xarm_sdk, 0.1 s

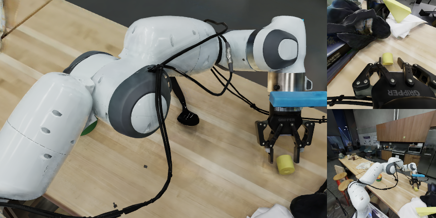R 492 -439 30, -66 -27 -70, -40 92 2, 60. Camera -100 -360 897, 57 23 -79, 38 -93 0
arm.set_servo_cartesian([491.7, -439.4, 30.0, 178.4, -45.7, -155.2])
arm.set_gripper_position(582)

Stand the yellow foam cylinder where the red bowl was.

arm.set_servo_cartesian([488.5, -445.5, 21.1, 179.6, -45.3, -155.7])
arm.set_gripper_position(577)
